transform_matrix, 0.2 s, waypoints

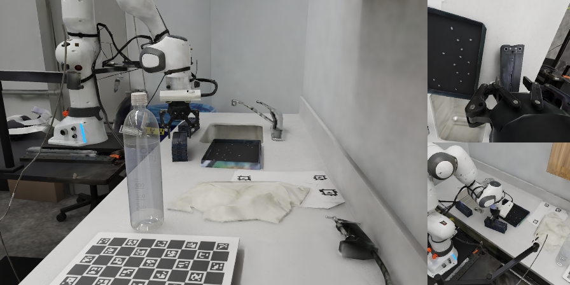R 387 -98 65, -1 0 -100, -98 -18 1, 70. Camera 635 -1264 387, -10 95 -28, 99 11 -1
matrix: 0.180 -0.984 -0.014 0.387 -0.984 -0.180 0.001 -0.098 -0.003 0.013 -1.000 0.065; gripper: 0.070

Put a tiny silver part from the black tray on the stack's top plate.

matrix: 0.174 -0.985 -0.010 0.391 -0.985 -0.174 -0.002 -0.100 0.000 0.010 -1.000 0.099; gripper: 0.066
